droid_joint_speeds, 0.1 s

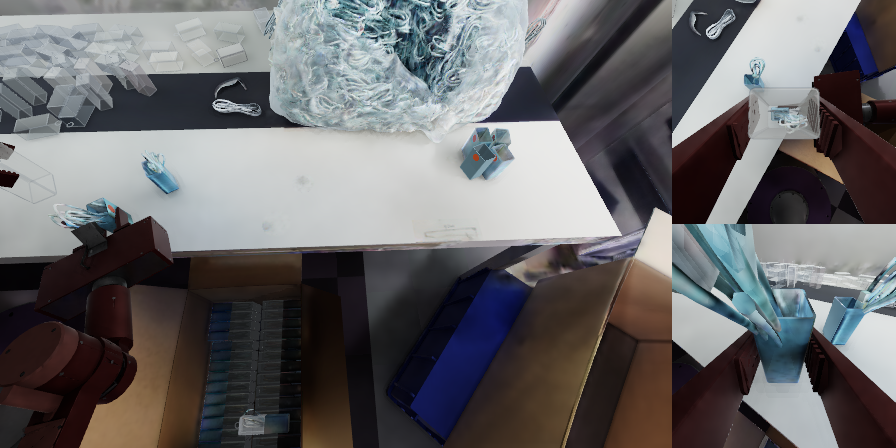R joints 16 46 -1 -97 -29 -21 86, 465 -78 732, 17 93 -31, 98 -18 1, 29. L joints -35 107 -16 -89 -47 107 -81, 457 -75 902, 49 -10 -87, -20 -98 0, 41. Camera 622 -505 1169, 28 30 -91, 73 -68 0

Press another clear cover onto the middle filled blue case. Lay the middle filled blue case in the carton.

[0.00, 0.00, 0.00, 0.00, 0.00, 0.00, 0.00, 1.00, 0.03, 0.08, 0.04, 0.04, 0.02, -0.03, -0.04, 1.00]
